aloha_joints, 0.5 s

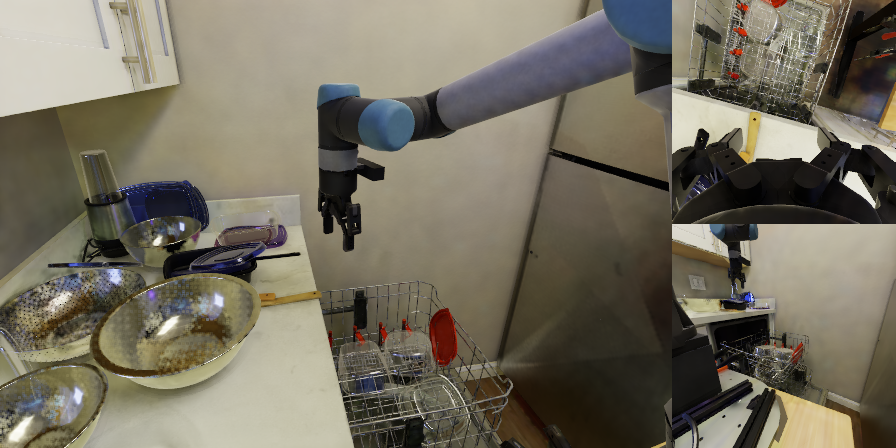R joints -161 -70 93 -113 -90 98, 534 323 176, 0 1 -100, -98 -19 0, 85. Camera -101 510 508, 88 -25 -41, -28 -96 -1
[-2.818, -1.219, 1.616, -1.969, -1.563, 1.707, 1.00]

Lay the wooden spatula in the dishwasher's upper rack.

[-2.713, -0.947, 1.315, -1.936, -1.569, 2.009, 1.00]
